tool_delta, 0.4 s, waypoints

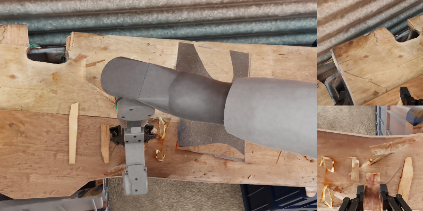R 19 805 252, 1 100 -1, -99 1 -12, 22. L -424 648 302, 33 57 76, 92 -1 -39, 72. Camera 845, 9 92 39, 100 -10 0

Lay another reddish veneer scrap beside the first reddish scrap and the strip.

R503510515500501505497
